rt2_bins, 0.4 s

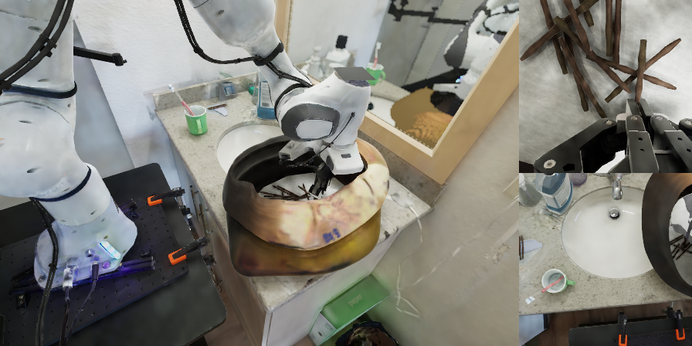R 531 -191 23, 0 0 -100, 91 41 0, 5. Camera 128 -498 565, 40 60 -69, 85 -52 3

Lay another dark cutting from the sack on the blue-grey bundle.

0 126 130 163 128 128 166 255
